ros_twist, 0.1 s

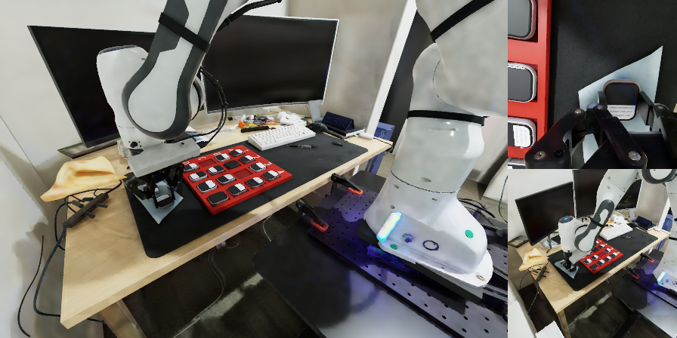R 458 360 24, 2 0 -100, 0 100 0, 40. Camera -3 475 368, 61 -60 -52, -70 -72 1

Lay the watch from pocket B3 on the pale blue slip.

twist: {linear: {x: 0.002, y: 0.001, z: -0.012}, angular: {x: 0.03, y: -0.01, z: -0.21}}
gripper: {position: 0.028}
